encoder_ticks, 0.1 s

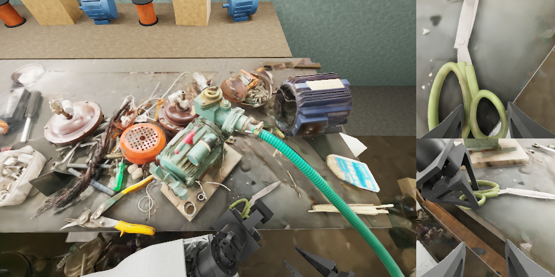R joints 57 -39 -14 120 -23 2 29, 278 -306 69, 67 59 -44, 66 -75 0, 39. L joints 19 17 -72 -104 54 53 -39, 356 -204 19, 37 -43 -83, -76 -65 0, 44. Camera 321 -110 556, 50 2 -87, 1 -100 -1
2698,1605,1886,3411,1792,2076,2376,39,2264,2239,1233,870,2666,2651,1600,44

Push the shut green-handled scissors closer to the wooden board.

2698,1605,1886,3411,1792,2076,2376,40,2385,2297,1147,866,2659,2635,1737,42
